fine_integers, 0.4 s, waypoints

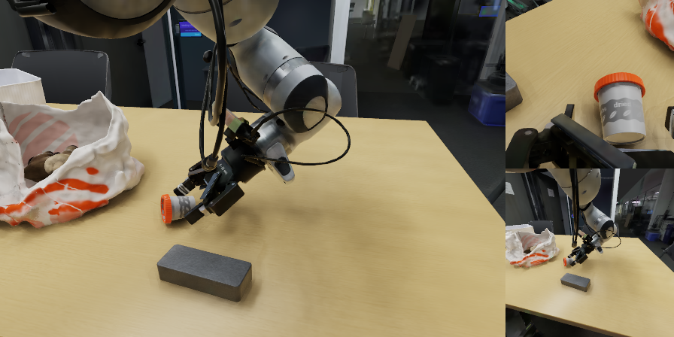R 497 92 23, -75 44 -49, 50 86 0, 88. Camera 172 -317 352, 71 54 -45, 60 -80 -2
49715,9216,2261,-5490,-20303,-3161,8820

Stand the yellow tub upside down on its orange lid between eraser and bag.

49528,9261,2494,-5468,-20351,-3127,8778
